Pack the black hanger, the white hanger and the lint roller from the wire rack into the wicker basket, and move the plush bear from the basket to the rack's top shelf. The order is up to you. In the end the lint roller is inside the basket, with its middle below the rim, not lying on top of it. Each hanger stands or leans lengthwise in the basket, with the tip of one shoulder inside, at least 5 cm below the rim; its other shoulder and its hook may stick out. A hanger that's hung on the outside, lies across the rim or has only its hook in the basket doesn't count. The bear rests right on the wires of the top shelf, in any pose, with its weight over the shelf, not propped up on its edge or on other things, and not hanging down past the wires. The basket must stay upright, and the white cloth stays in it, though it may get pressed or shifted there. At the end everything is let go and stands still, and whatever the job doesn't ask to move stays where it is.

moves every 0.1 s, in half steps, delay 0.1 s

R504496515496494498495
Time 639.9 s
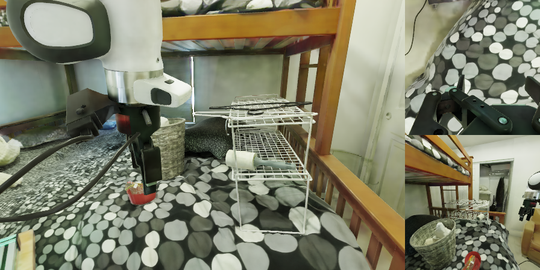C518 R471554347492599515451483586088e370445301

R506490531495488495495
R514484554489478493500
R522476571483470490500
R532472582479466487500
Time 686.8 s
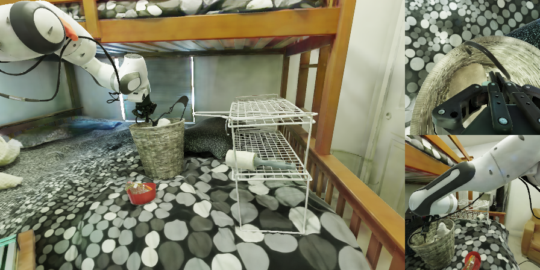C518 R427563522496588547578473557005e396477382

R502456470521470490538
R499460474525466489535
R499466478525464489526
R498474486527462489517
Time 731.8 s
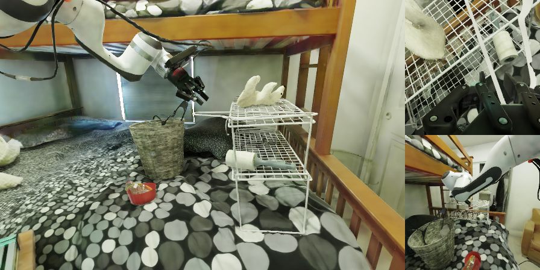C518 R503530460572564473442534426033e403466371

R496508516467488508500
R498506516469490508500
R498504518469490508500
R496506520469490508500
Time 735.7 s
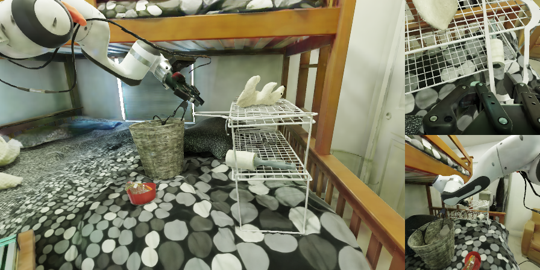C518 R500533464571560463453501412033e405476380

hold
R519516492
R530528483498498500500
R539536478
R543534477
R541526481
R534518486
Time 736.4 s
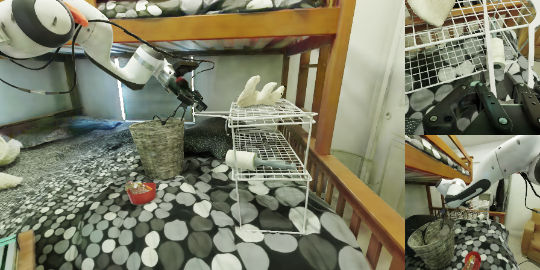C518 R504539461570561462453499412033e406476379

R527514489
R525510493
R523508493
R525508493
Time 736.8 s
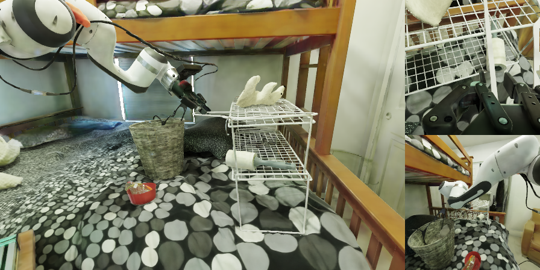C518 R506541459570561462454498411033e407476379

R525508493
R523506495
R521502496
R516498500
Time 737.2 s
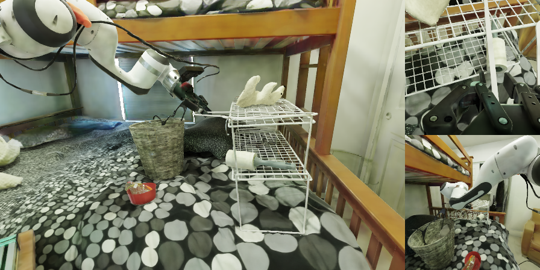C518 R508543458569561462453498411033e408476378

R514496502
R512496501
R512496501
R508498499
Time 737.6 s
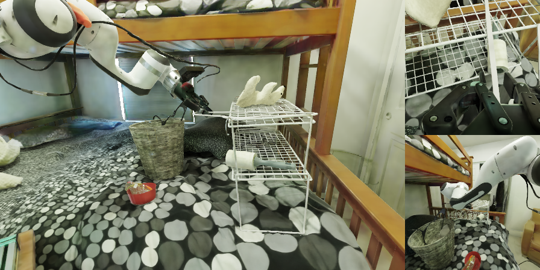C518 R509542458571560463454500411033e408476378

R504500498
hold
hold
hold
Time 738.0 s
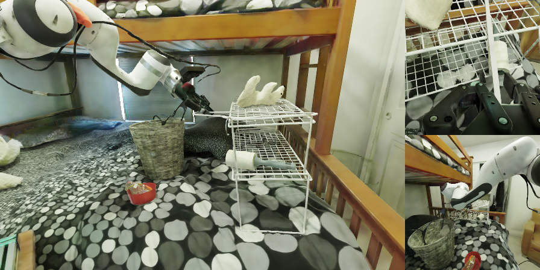C518 R510542458571560463454500411033e408476378

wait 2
R498500502500500502466
R500500502500500502466
R498500502500500502469
R498500502500500502479
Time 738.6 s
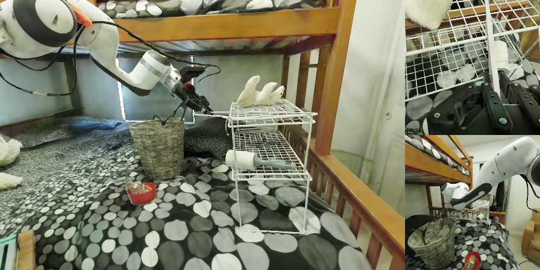C518 R510542458571560463454500411012e408476378

R500500502500500502488
R500500502500500502490
R500500502500500502490
R500500502500500502490
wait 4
R492480501
R484460502502498500490
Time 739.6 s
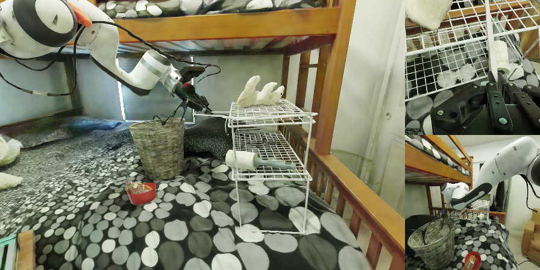C518 R510542458571560463454500411009e408476378

R465430506508494501490
R447406508512490499490
R424388511518486500490
R408380511522484501490
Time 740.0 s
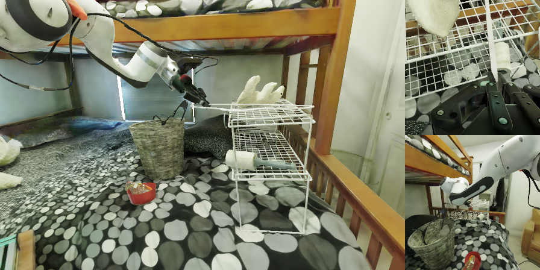C518 R505530462572563470457506410009e406470374

R398380512528482503490
R394384512532482504490
R394388510535484508490
R396394508537486510490
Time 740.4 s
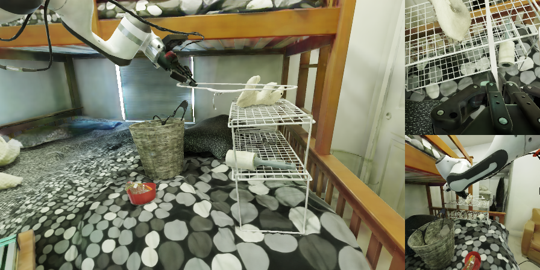C518 R491510467573567486466518408009e400459364

R398396508540490517490
R402396509544492519490
R409398507545498526490
R414398508545502530490
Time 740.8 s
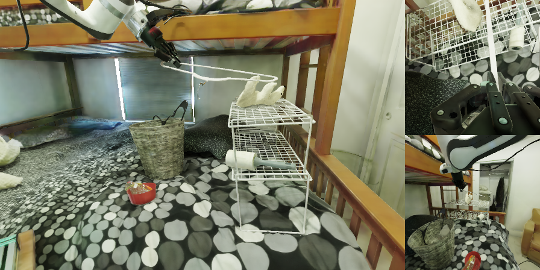C518 R476491471566575506469534411009e397452353

R429406506542508535490
R441410507540510537490
R457418507538516539490
R467424504533518542490
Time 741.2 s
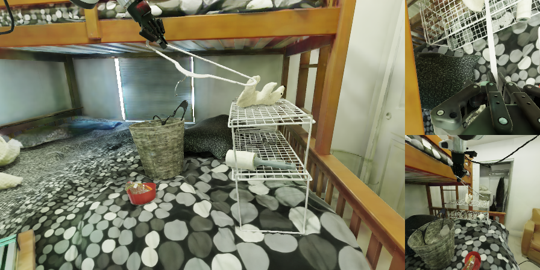C518 R465474472551583523460546421009e395448345

R475434503529522544490
R480440502527522545490
R486446502525524545490
R487452505523526547490
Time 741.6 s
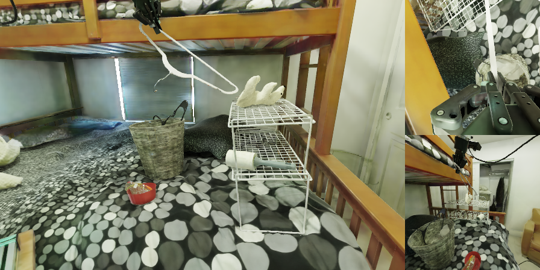C518 R460462471534588534444548432009e397448344

R493458507521526547490
R499464510521528547490
R504472515519528547490
R506478515518530549490
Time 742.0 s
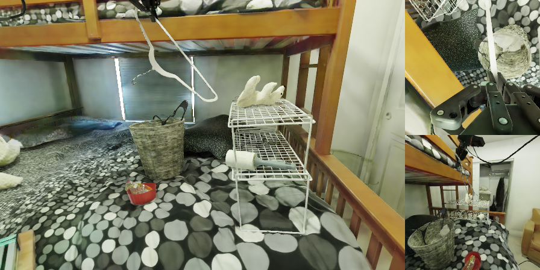C518 R458454471517588544427541445009e399448344

R508486515517528546490
R510492513515528542490
R511504511507520529490
R511510507500514518490
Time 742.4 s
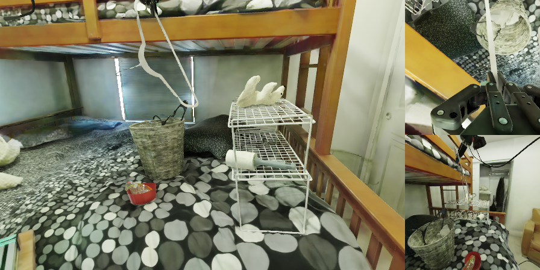C518 R458450472504585552415530457009e401449345

R509514509497510510490
R507518507495508507490
R507518507495508505490
R507518505495506505490
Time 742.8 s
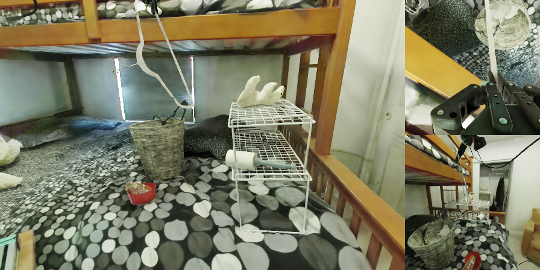C518 R458449472503585553413528459009e402449346

R507516505496504503490
R506510503
R502504502
hold
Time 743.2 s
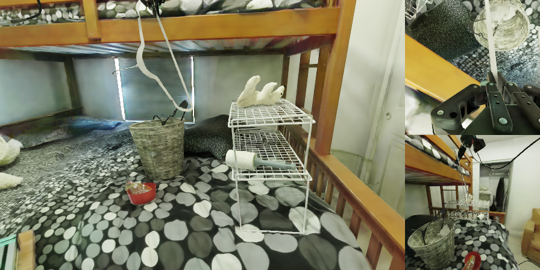C518 R460452473502586551412526460009e403450347

R496496500
R496496498
hold
hold
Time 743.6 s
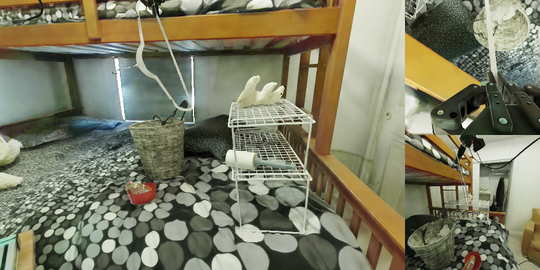C518 R459451473502586551412526460009e403450348

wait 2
R506504499503504508490
R510504499506508515490
R518506498511514525490
R525506495514518532490
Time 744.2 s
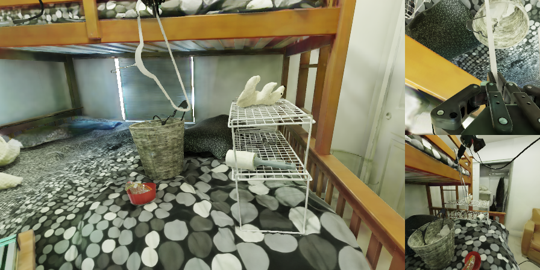C518 R460451473499585553410522463009e404450347

R531512494518522538490
R535516496521526543490
R534524502523528543490
R534532506521530545490
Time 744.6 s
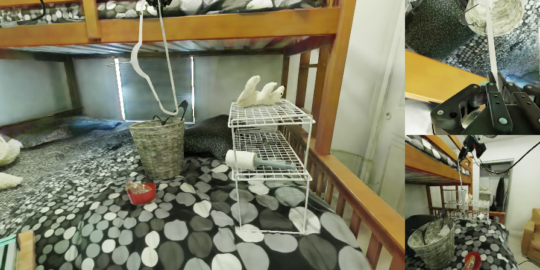C518 R464452473488579561404505474009e406450346

R531548512519532545490
R530558516519534545490
R527572523515534542490
R527582527512534538490
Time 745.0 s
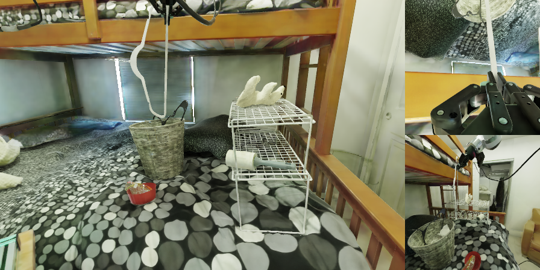C518 R470459477481570569402485488009e407450345

R521576525508530531490
R521578531507528527490
R520580537505526525490
R519586543505526525490
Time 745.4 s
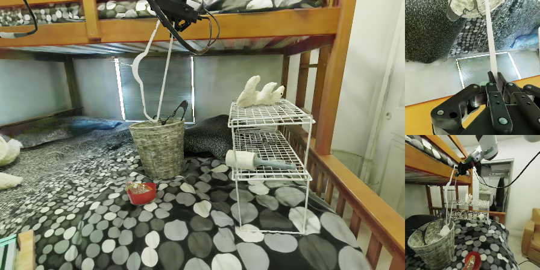C518 R473470481479565573405470500009e407451345

R516568536504522519490
R516572538502522516490
R515572540500522516490
R517580544500524518490
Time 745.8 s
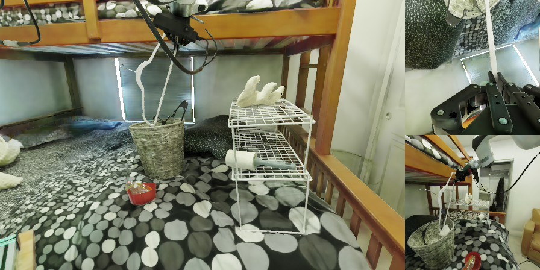C518 R476481487480562575409460508009e409452349

R514566536501520512490
R516570538501520512490
R515574540499522512490
R517580542498524514490
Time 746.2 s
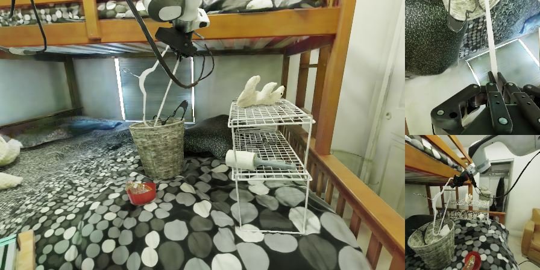C518 R478491492481562576413454516009e410455353

R517588546496526514490
R516592548495528511490
R517586546495526509490
R515586546493528507490
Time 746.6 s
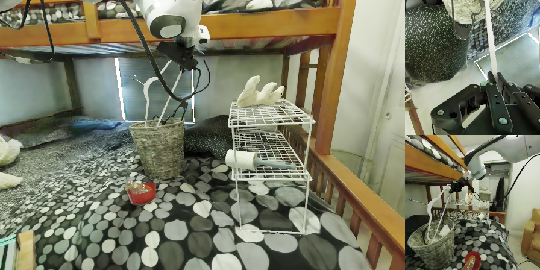C518 R479504499486563576419449527009e412459358

R515586544489532507490
R514572538489528505490
R514572534486530500490
R514572532482534498490
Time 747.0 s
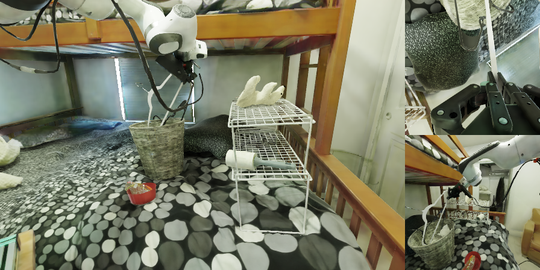C518 R479516504491567574426446540009e411463364

R513568526479536493490
R509566523477536491490
R504562517477532489490
R503558512479532489490
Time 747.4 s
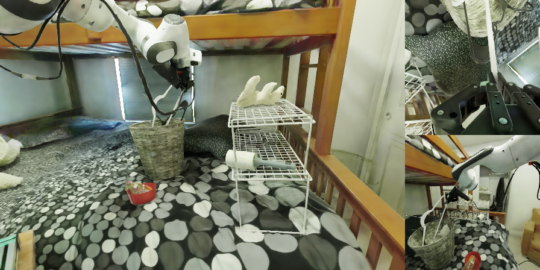C518 R479526507503575566433453557009e408466369

R503558506481528488490
R503556504485522488490
R504550502489518489490
R508538499493512491490
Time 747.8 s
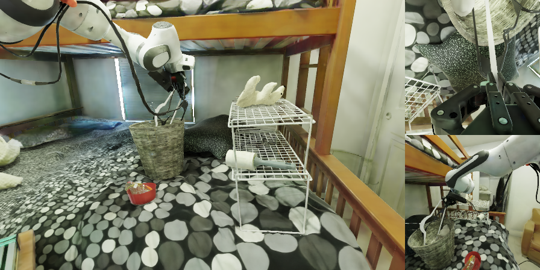C518 R477534509512581558439460568009e405468373

R510532497495510491490
R511528495497506492490
R511526493497504492490
R509526493499504494490
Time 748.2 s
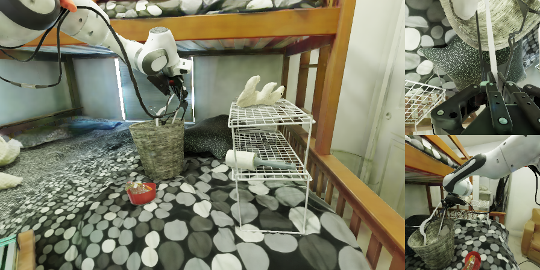C518 R476538509514582556441462571009e403470375

R507528493499504494490
R505528493499504494490
R503530492499504494490
R503526492499504494490
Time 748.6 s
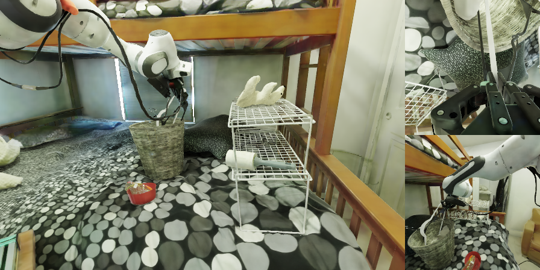C518 R476540510515582555441463571009e403471376

R503520490499502494490
R503516490499502494490
R503514488499502494490
R503512488499502494490
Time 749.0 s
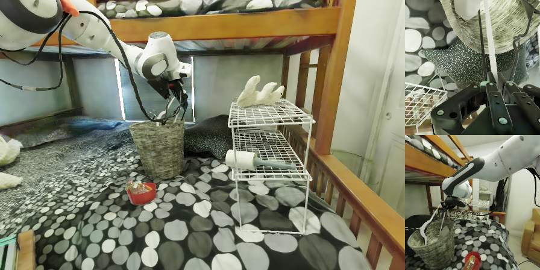C518 R476541510516582555441463572009e403471376

R503512488499502494490
R503510490
R501506490
R501502492
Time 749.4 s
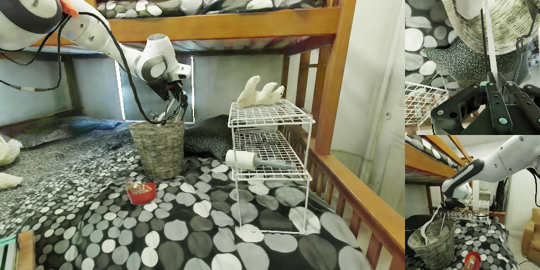C518 R477543509518582555441465572009e403471376

R499500492
R499498494
R497498496
R497498496
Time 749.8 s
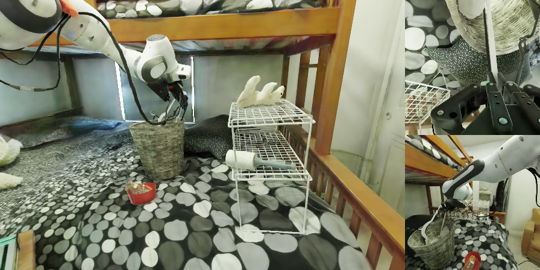C518 R477543509519582555441465573009e403471376

R496498498
R496498500
hold
hold
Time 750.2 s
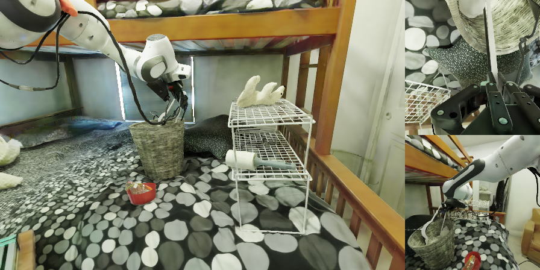C518 R477543508519582555441465573009e403470375

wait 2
R498498502500500502526
R500498500500500502526
R500498500500500502525
R500500500500500502516
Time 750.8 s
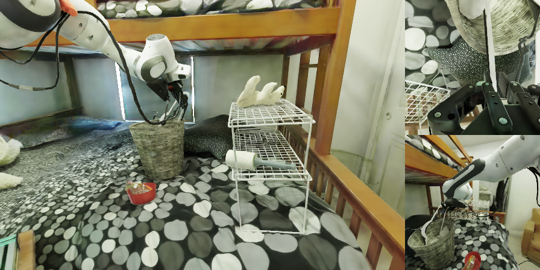C518 R477542508519582555441465572027e403470375

R500500500500500502508
hold
hold
hold
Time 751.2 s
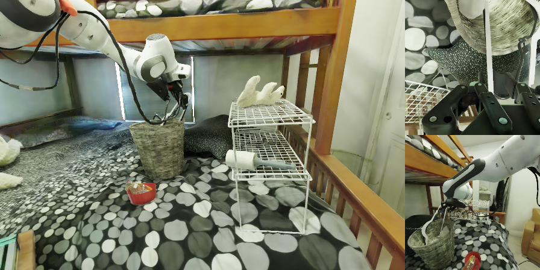C518 R477542508519582555441465573035e403470375

hold
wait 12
R499488488500502500500
R499476474498504498500
R508474447497514496500
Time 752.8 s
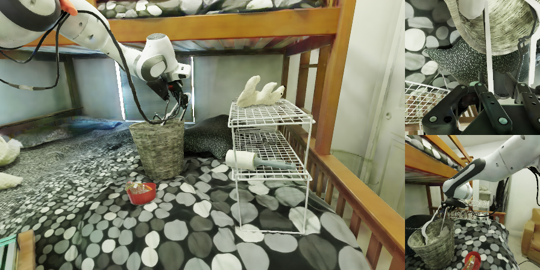C518 R477541508518582555441464572035e402469374

R520480420493526493500
R530500401489536491500
R535516395489542489500
R526522415493534489500
